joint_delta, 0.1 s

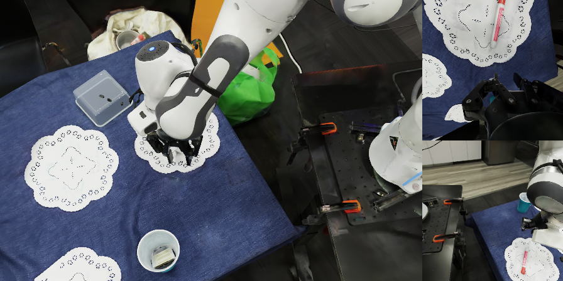R joints -29 37 14 -119 12 146 -100, 533 -94 96, -5 29 -96, -94 31 15, 45. Camera 515 322 1090, -6 -42 -91, -99 15 0

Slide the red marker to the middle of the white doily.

R575480386419445631624499
